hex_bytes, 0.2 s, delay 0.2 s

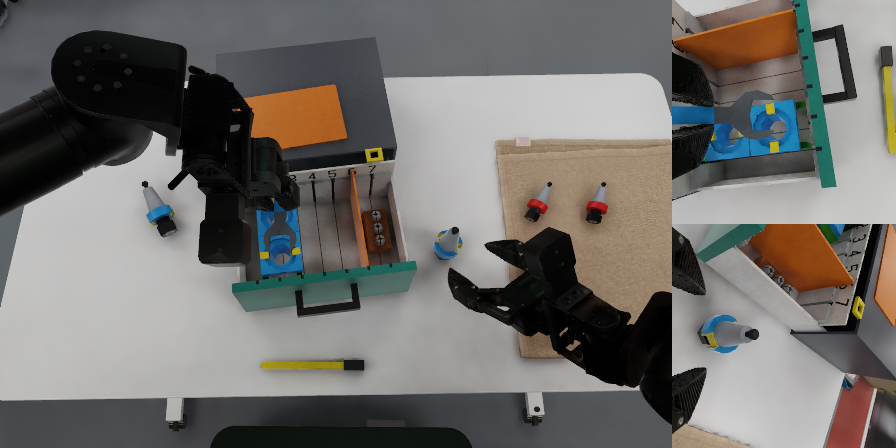R 197 775 269, -42 64 64, 83 0 55, 67. L -89 684 320, 16 98 12, -99 15 3, 17. Camera 850, -1 92 39, 100 1 0

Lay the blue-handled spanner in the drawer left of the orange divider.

8008008008008008004DF80F76585C8368577AAFFF
